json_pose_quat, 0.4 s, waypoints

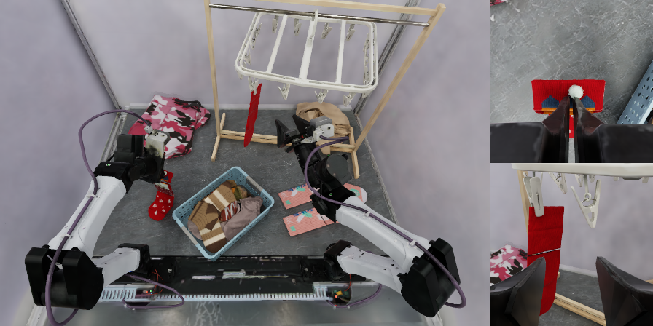R 314 -134 374, 86 33 38, 35 -94 1, 49. L 278 258 156, 63 -23 -74, -35 -94 0, 2. Camera -193 1 891, 57 -2 -82, -1 -100 2
{"right": {"position": [0.314, -0.134, 0.374], "rotation": [0.146, -0.547, -0.102, -0.818], "gripper": 0.049}, "left": {"position": [0.278, 0.258, 0.156], "rotation": [0.064, 0.919, -0.164, 0.354], "gripper": 0.002}}

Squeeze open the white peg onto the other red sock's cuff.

{"right": {"position": [0.318, -0.134, 0.376], "rotation": [0.149, -0.546, -0.104, -0.818], "gripper": 0.050}, "left": {"position": [0.286, 0.248, 0.213], "rotation": [0.119, 0.863, -0.194, 0.451], "gripper": 0.000}}
